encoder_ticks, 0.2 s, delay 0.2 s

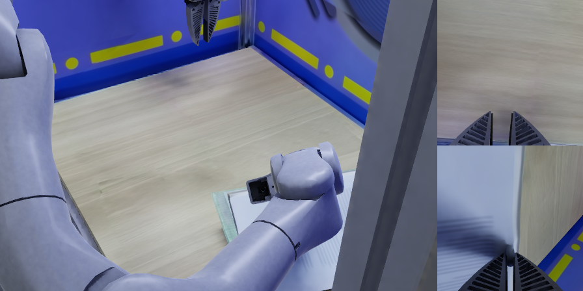R joints -55 -63 -10 -116 -53 35 31, 493 -137 105, 49 56 -67, 11 73 68, 8. L joints -76 48 146 -98 -37 41 -59, 503 371 178, -3 13 -99, -99 -17 0, 22. Camera -5 -750 788, 35 71 -61, 90 -44 0
1424,1332,1930,727,1446,2444,2398,8,1186,2595,3708,937,1627,2513,1374,22

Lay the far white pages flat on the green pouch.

1505,1423,1822,728,1380,2405,2475,0,1186,2595,3708,937,1627,2513,1374,24
